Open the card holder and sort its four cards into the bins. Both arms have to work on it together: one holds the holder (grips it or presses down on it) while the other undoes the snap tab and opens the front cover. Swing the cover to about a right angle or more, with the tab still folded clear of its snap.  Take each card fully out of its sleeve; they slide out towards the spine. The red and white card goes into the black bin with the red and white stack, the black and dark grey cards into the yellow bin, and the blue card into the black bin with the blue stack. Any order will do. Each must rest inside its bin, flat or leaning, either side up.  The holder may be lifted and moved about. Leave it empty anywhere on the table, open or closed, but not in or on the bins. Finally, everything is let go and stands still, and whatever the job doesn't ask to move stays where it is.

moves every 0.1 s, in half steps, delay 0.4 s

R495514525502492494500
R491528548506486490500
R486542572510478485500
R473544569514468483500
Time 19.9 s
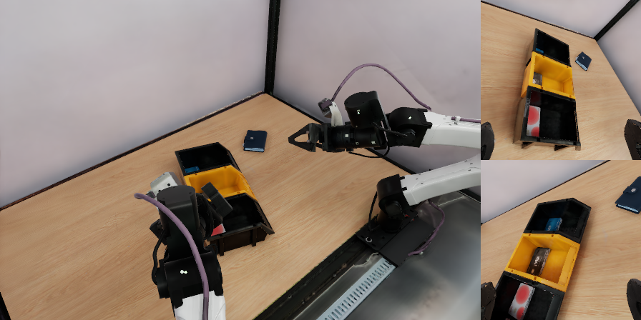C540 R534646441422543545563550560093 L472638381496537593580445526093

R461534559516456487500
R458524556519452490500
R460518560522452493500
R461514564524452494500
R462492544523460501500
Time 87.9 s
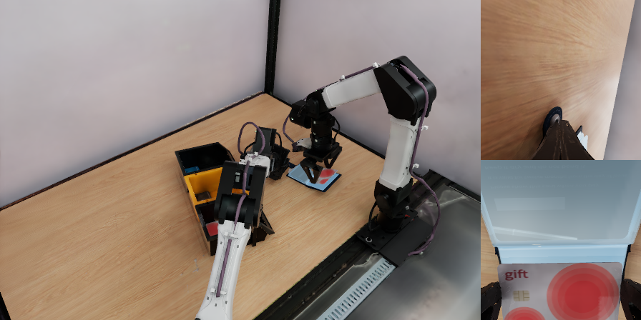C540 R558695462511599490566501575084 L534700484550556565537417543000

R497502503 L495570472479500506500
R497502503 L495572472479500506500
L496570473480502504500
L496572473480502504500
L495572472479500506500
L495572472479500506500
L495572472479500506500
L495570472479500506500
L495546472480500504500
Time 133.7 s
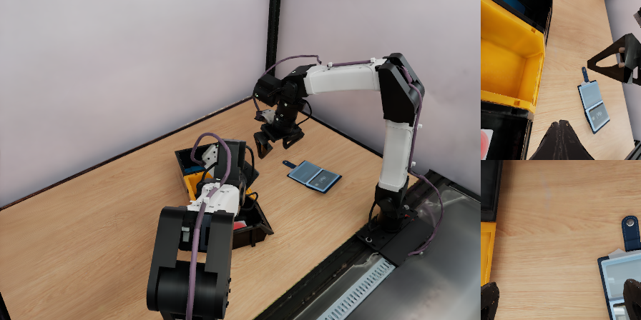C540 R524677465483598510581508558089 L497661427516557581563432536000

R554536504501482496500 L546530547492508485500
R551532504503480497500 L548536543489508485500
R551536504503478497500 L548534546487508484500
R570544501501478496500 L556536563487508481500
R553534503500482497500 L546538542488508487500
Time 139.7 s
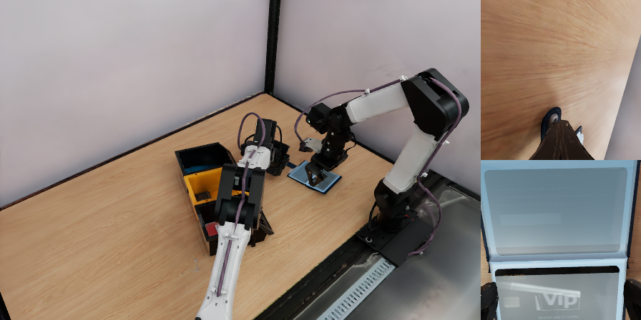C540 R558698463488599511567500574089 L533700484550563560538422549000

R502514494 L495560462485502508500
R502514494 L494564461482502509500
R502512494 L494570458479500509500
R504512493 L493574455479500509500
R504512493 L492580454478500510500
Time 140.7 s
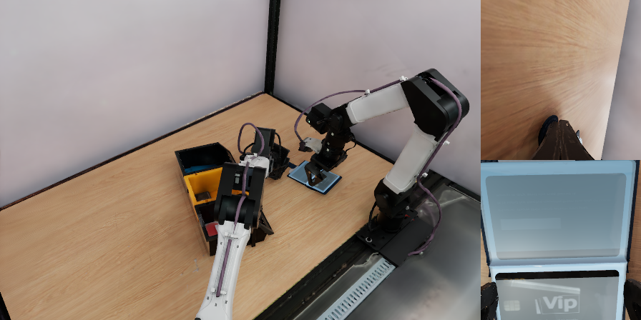C540 R557698463487598512567500574089 L534700485553554566536416540000

R504512493 L492578454473500511500
R504512493 L492578454473500511500
R505514491 L492580454471500512500
R505512491 L492580454471500512500
R505512491497500500495 L492580454471500512500
R505512491497500500495 L492578454473500511500
R505514491496500499494 L492578454473500511500
R508514488497498497494 L492578454473500511500
R508512488495498496495 L492580454471500512500
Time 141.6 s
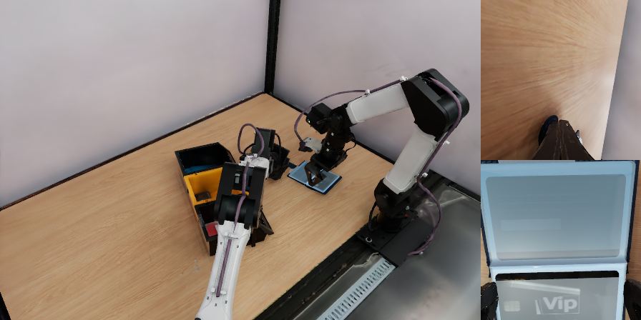C540 R557698463486598512567500574087 L534700485553553566536415539000

R508512488495498496495 L492580454471500512500
R508512488495500496507 L492580454471500512500
R508512488 L492578454473500511500
R509512489 L492578454473500511500
R509512489 L492578454473500511500
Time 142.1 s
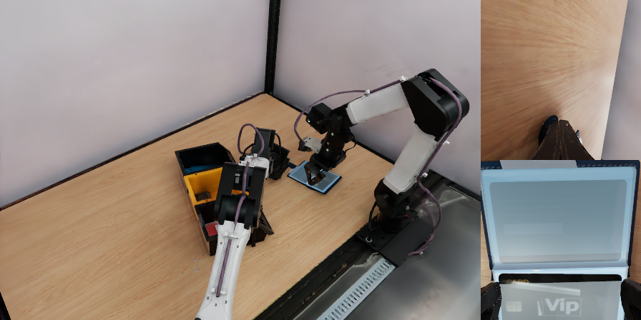C540 R556698463486598512567501575084 L534700485553553566536415539000

R509512489 L492580454471500512500
R508512488 L492580454471500512500
R508512488 L492580454471500512500
R508512488 L492578454473500511500
R506508492 L492578454473500511500
R505502494 L492578454473500511500
R501496498 L492580454471500512500
R497490500 L492580454471500512500
R491490508 L492580454471500512500
R484488513 L492578454473500511500
R479488519 L492578454473500511500
R474488525 L492578454473500511500
R467488530 L492580454471500512500
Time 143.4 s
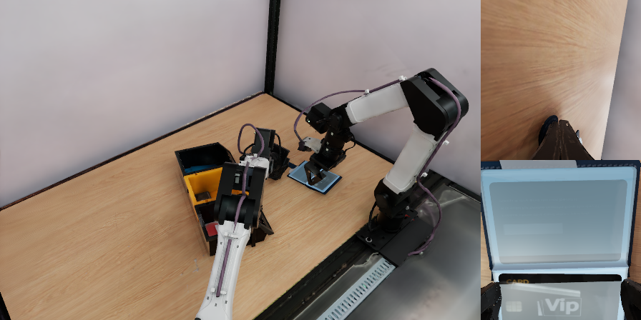C540 R556698463487599511567501575084 L534700485553553566536415539000

R462488533505498504500 L492580454471500512500
R467476527505498504500 L492580454471500512500
R472466524505500504500 L492578454471500512500
R483452514505500504500 L492578454473500511500
R494446500 L492578454473500511500
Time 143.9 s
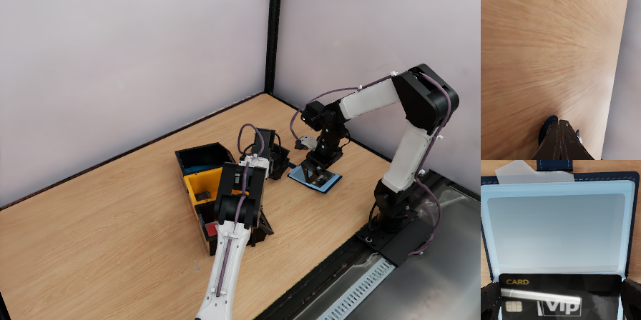C540 R554698466489599508567501574084 L534700485553553566536415539000

R501458493 L492578454473500511500
R501464493 L492580454471500512500
R497470497 L492580454471500512500
R494476500 L492580454471500512500
R493476502 L492578454471500512500
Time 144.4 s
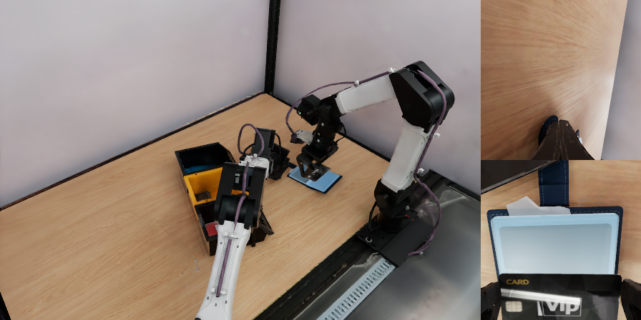C540 R552694468488599509567501574084 L534700485553553566536415539000

R492476504 L492578454473500511500
R490478505 L492578454473500511500
R495484503 L492578454473500511500
R497494500 L492580454471500512500
L492580454471500512500
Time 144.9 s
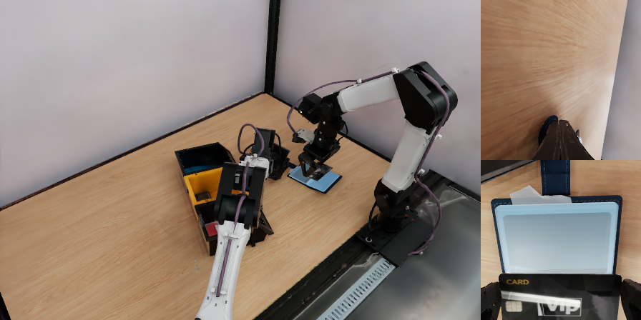C540 R552692468488599509567501574084 L534700485553553566536415539000

L492580454471500512500
L492578454471500512500
L492578454473500511500
L489554454473500511500
L488530456473500511500
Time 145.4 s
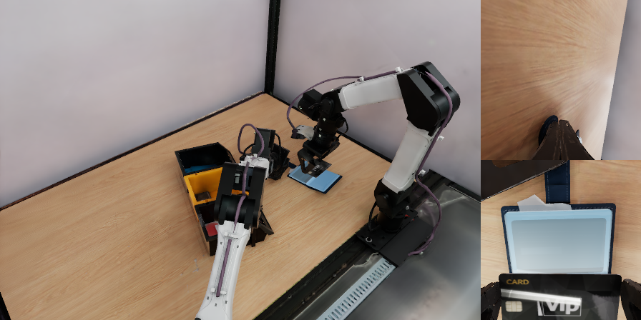C540 R552690468487599510567501574084 L534700485553553566536415539000

L483502455471500512500
L481474455473500511500
L481464460478500510500
L475442455487500512500
L470418451495500512500
L469410456504500511500
L462394455514498512500
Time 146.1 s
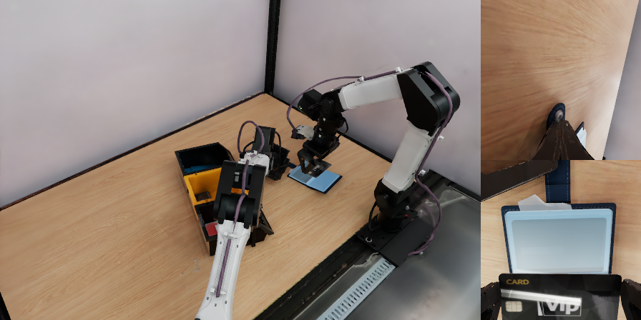C540 R552690468487599510567501574084 L533700481552560561538420547000

L453396450520496514500
L444412439520496517500
L443412441524496518500
L442408445528496516500
L442408445530496517500
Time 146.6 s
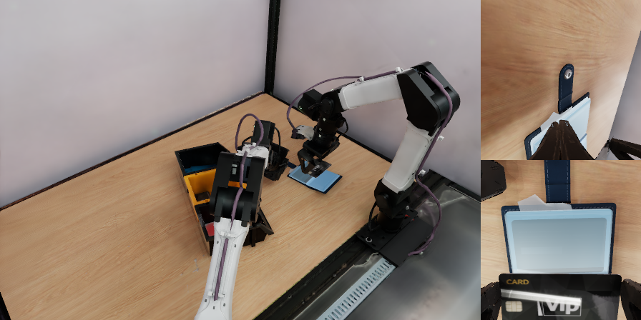C540 R552690468487599510567501574084 L530693470549567556542426552000

L456420465527496512500
R488496495500502500500 L458422467527496515500
R475490489500506503500 L456426460527496515500
R462486486499508504500 L445434438524494518500
R471486491500510503500 L454436456521496515500
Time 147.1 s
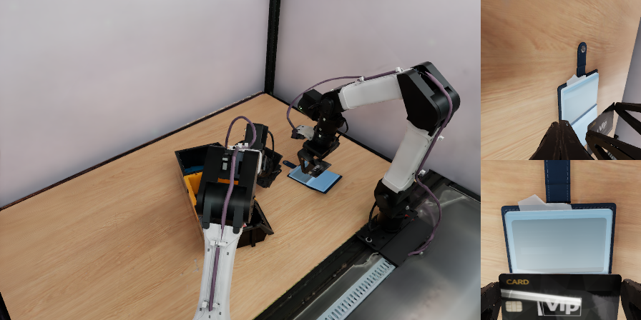C540 R552690468487599510567501574084 L521685456543568560546427550000

R465482489497514503500 L453426463525496516500
R459482484496516502500 L451428459527496518500
R447478476495518503500 L443442434524494521500
R463484482496516502500 L453448450520494517500
R467484480494518500500 L454438456524494518500
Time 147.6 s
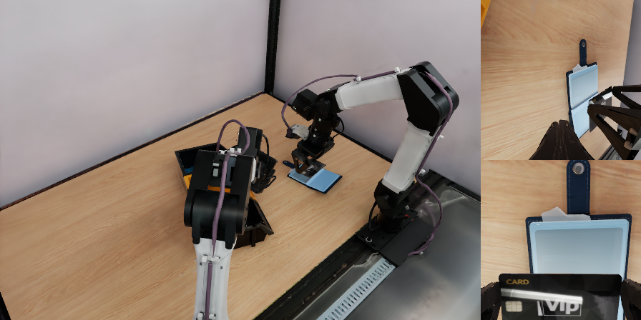C540 R546688466484598511568503573084 L515677448538565566550426545000

R466484479493520499500 L452438454524494521500
R451478474494522500500 L443450434520494522500
R463482482496518499500 L453454450519494518500
R466482482496520499500 L450450450520494520500
R466484482496522499500 L449460443517494520500
